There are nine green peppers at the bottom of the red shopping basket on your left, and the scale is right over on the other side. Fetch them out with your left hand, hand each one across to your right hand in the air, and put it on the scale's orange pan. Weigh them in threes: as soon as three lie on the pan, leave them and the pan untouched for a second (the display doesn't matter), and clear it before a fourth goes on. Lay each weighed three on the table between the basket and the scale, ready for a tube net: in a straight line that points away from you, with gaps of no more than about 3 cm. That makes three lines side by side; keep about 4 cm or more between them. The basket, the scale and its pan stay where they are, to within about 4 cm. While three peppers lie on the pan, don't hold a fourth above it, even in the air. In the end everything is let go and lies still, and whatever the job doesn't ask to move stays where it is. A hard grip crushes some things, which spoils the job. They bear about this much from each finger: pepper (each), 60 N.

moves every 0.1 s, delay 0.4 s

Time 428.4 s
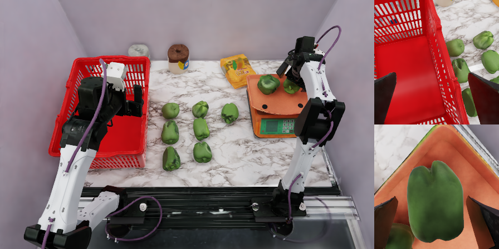C561 R616705417540580545573502432103 L448659361519544588598499480104

R502514500
R501506500
hold
R499497501
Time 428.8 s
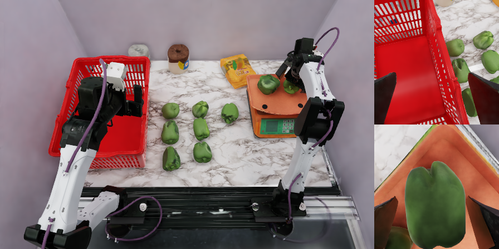C561 R617708417540580544573501432103 L448659361519544588598499480104

R499497501
R499498500
R499498500
R499498500
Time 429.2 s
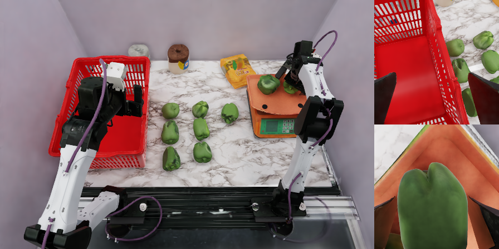C561 R617712417539582543574500432103 L448659361519544588598499480104

R500498500
R500498500
R500498500
R500498500
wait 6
R500498500500500500460
R500498500500500500460
R500498500500500500460
R501498500500500500460
R501498500500500500460
R500498500500500500460
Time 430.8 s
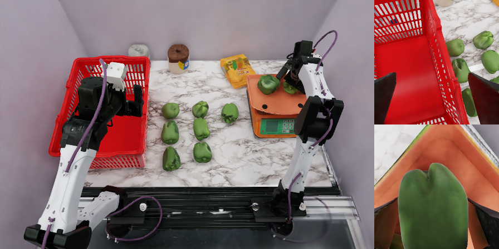C561 R617712417539581543574500432082 L448659361519544588598499480104

hold
hold
R500493495497500500490
R499487490495500501490
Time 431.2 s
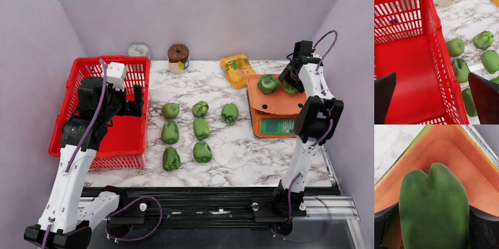C561 R617712417539582543574500432070 L448659361519544588598499480104

R498468493496500501490
R498456496498500501490
R485448494503496503490
R474447487507493505490
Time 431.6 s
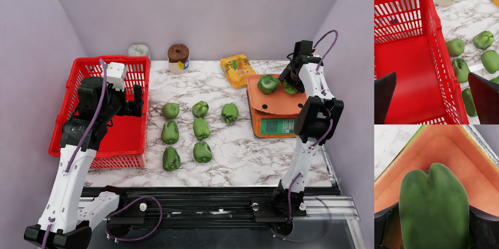C561 R617711416539582542574500432070 L448659361519544588598499480104

R455460469508487507490
R439459459511482506490
R429469452513478503490
R428476457516475500490
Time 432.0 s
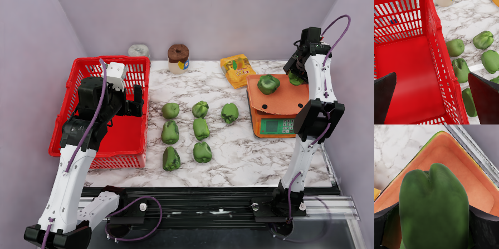C561 R616696416538581544574502433070 L448659361519544588598499480104

R431497461515475497490
R434514462512475496490
R435526464510476495490
R435530465510477496490
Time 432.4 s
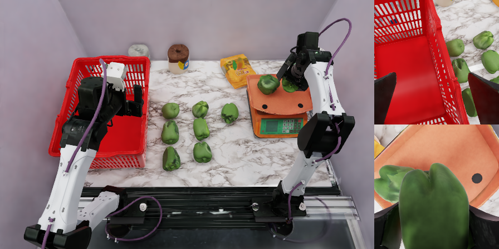C561 R600688400526582551583508445070 L448659361519544588598499480104

R437533469509479496490
R440536472508482497490
R443543479506484497490
R444551482503486498490
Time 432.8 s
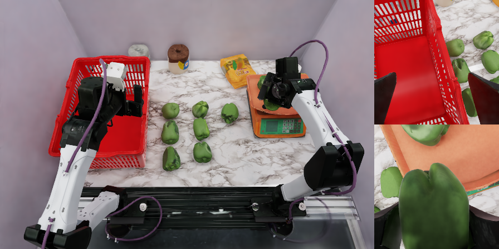C561 R579695382513579559595508469070 L448659361519544588598499480104

R454556489502490499490
R461559494502493499490
R477553499502497499490
R487543502503499500490
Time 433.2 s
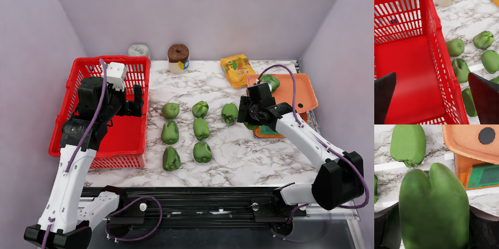C561 R559708369501580561600504494070 L448659361519544588598499480104

R495528504504501500490
R498520505504502500490
R499513504503502500490
R500509502503502500490
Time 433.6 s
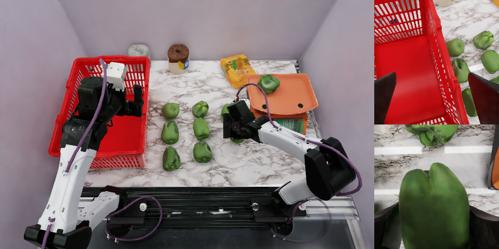C561 R548727363497583556600501505070 L448659361519544588598499480104

R500507501503502500490
R501506500502502500490
R501506500
R501506500
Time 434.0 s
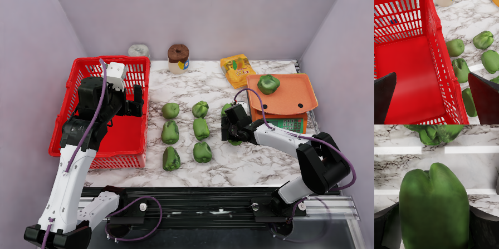C561 R547731363496583556600501505070 L448659361519544588598499480104

R501506500
R501505500
R500502500
hold
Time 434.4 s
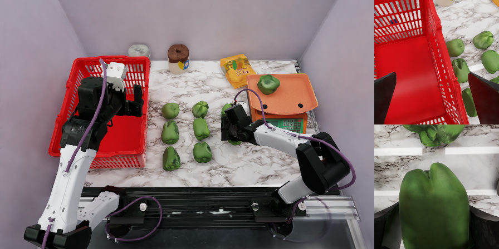C561 R547732364496582557600501505070 L448659361519544588598499480104

hold
hold
hold
hold
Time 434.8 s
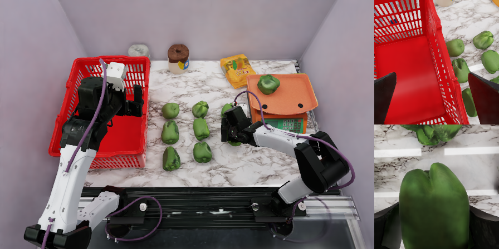C561 R548733363497582558600501503070 L448659361519544588598499480104

R499505507501499500490
R497509513502499501490
R499514512501499500490
R501515508500500500490
R502508505
R502504503
R502501502
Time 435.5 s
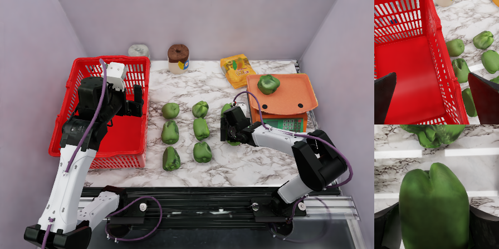C561 R547735365497581558600501503070 L448659361519544588598499480104

R502501502
R503501501499499499514
R503501501499499499512
R503501500499499499511
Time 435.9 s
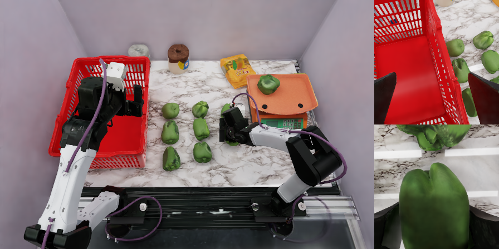C561 R546738366497581558600501503070 L448659361519544588598499480104

R502502499
R501502498
R500502498
R500502498499499500510
